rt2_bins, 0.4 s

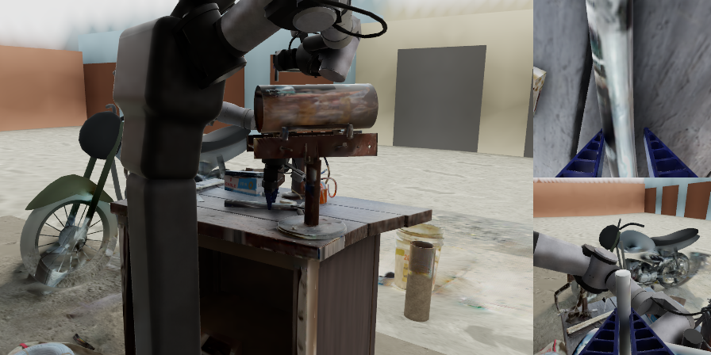R 283 -67 483, 8 100 0, 100 -8 0, 11. L 402 119 16, 4 5 -100, -81 -58 -6, 35. Camera -521 -1144 417, 57 80 -19, 81 -58 0

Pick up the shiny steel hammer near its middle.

0 128 128 128 128 128 128 255 127 128 130 128 128 128 255
